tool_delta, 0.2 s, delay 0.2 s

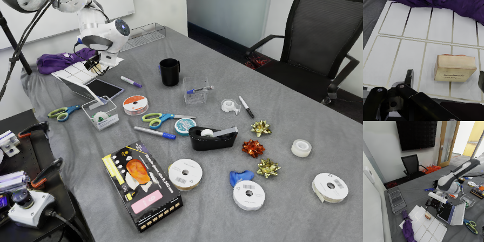R -459 558 1054, -64 66 41, 55 1 84, 87. Camera 608, -4 67 74, 100 5 0

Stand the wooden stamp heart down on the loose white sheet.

R496513522497502501501
